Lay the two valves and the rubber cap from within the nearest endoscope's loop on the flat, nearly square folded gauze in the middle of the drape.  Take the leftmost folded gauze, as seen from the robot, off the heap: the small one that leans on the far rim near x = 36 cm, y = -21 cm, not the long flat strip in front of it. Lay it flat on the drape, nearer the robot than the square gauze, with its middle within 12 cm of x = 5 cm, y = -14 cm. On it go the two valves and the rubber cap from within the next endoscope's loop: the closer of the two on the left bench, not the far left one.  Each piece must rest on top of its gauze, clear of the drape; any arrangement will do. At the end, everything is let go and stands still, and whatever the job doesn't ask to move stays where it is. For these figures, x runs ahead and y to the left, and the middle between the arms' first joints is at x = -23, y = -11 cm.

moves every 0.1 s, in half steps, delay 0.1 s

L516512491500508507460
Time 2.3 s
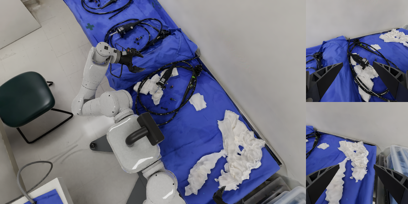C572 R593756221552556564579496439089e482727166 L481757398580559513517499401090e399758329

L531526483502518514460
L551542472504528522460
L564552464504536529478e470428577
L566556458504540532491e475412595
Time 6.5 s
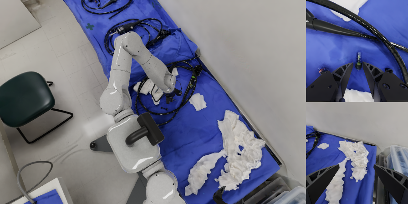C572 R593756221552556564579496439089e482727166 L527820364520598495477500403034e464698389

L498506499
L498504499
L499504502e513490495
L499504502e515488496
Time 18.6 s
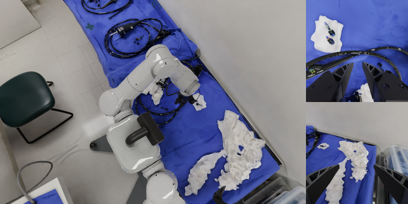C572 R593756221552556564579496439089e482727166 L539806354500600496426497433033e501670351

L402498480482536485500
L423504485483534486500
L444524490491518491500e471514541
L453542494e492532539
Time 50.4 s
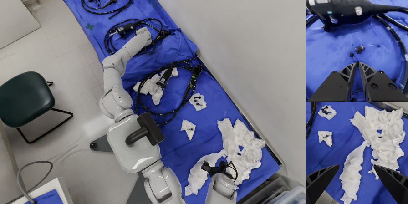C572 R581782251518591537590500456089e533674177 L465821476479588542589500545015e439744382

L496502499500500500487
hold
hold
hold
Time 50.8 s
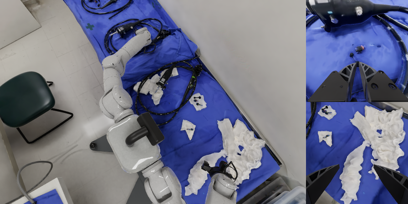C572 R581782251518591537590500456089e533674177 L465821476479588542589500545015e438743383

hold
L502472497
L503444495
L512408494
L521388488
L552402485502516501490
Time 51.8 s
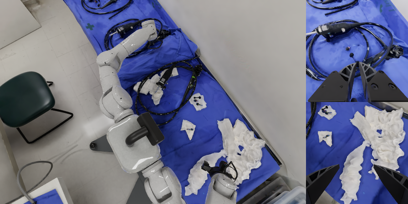C572 R581782251518591537590500456089e533674177 L483795469488588546597501524015e434737384

L619494439501544498490
L599496428500546497490
L582498425500548500490
L565502411500548503490
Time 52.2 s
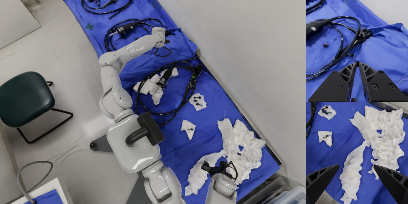C572 R581782251518591537590500456089e533674177 L505794457505588547600499490015e435738384

L564504396500548500490
L558504387499546502490
L553506383500544503490
L552506380502544501490
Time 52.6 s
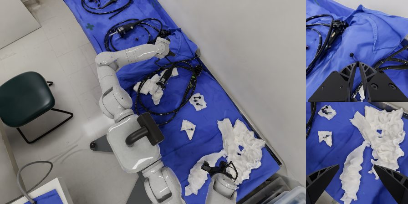C572 R581782251518591537590500456089e533674177 L519794435521588543591499458015e431737383

L548508380500542503490
L542508381499540502490
L542506381500540500490
L537508384500546500490
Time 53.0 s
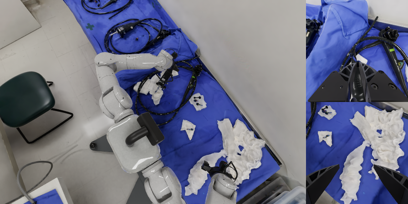C572 R581782251518591537590500456089e533674177 L529795411532588536574501433015e429737383

L533508386497550500490
L527508389499548502490
L529506386500548500490
L527508377500550500490
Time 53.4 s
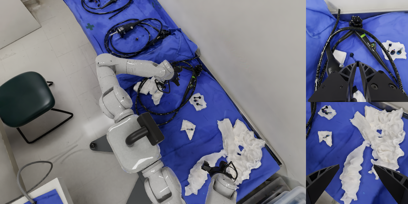C572 R581782251518591537590500456089e533674177 L536796388542588522546501411015e430739382

L527508375498550499490
L528506370498548499490e532516503
L528504370500548500490e544516504
L526500372501548498490
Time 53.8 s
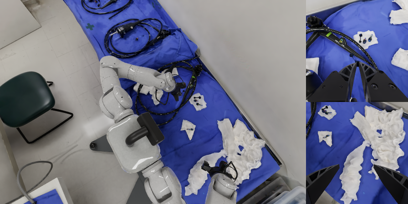C572 R581782251518591537590500456089e533674177 L540799362546589506511500401015e435743382

L528500370500546497490
L526502369498548499490e577482520
L528498376501550498490e591474520
L530498391502548497490
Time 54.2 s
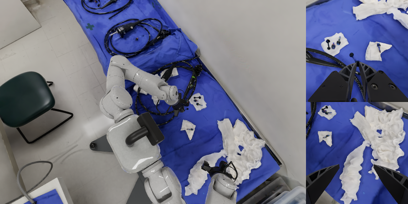C572 R581782251518591537590500456089e533674177 L544801334545589488477499403015e448744383

L525500398502548497490
L518532425504530498490e572488499
L516562450504514498490
L506568475502506501490
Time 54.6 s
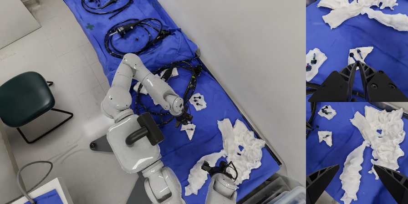C572 R581782251518591537590500456089e533674177 L549805316542588478452501412014e463742384

L500560490
L497544498e513488502
L494532498e515480506
L504512505503502500514
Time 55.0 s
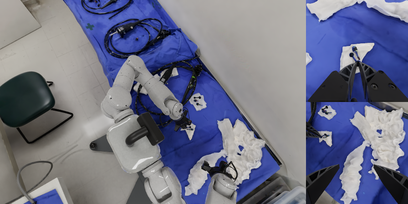C572 R581782251518591537590500456089e533674177 L549816313541588477451500413014e466743383

L505502503500500500509
L503500502500500500505
hold
hold
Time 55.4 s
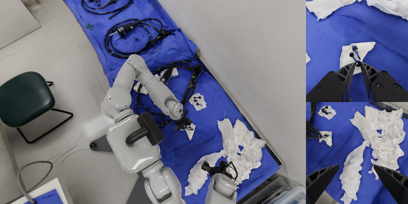C572 R581782251518591537590500456089e533674177 L549817313540588477451500413023e467742383

hold
hold
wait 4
L499472502
L499442504
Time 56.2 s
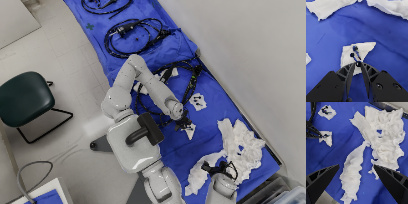C572 R581782251518591537590500456089e533674177 L549816313540589477450500413023e467741384

L499432543501490496511
L491438582501480496512e444442531
L480460615501472498506e420438530
L482474634502470497500
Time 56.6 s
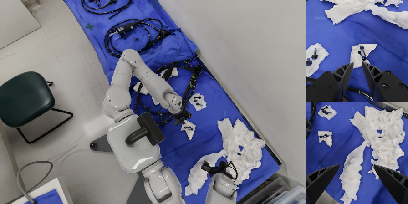C572 R581782251518591537590500456089e533674177 L547805323543588480458500409033e459734387

L477484638502468497500
L477484638502466497500
L475484636500468497500
L474484638501468496500
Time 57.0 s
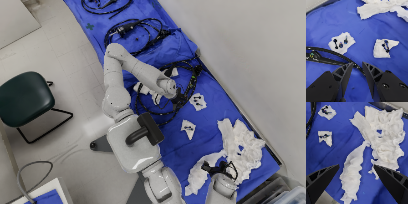C572 R581782251518591537590500456089e533674177 L543801350548587490479500402033e442725389

L473484643502466497500
L471486639501466498500
L470484637502464497500
L467486633502462497500
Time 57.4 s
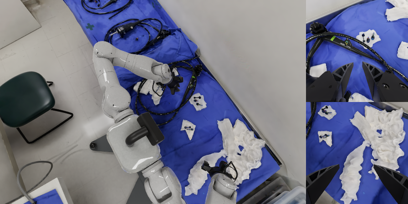C572 R581782251518591537590500456089e533674177 L537799378551586502503501400033e429718387

L463486633500462497500
L459486632500462497500
L454488632502466497500
L454490629502470497500
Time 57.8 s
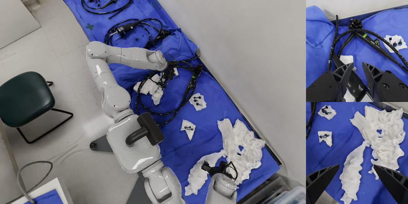C572 R581782251518591537590501456089e533674177 L530796404550585515529500404033e422715384

L446490629501470498500
L443490626501472498500
L438492623502472497500
L435494621504470498500
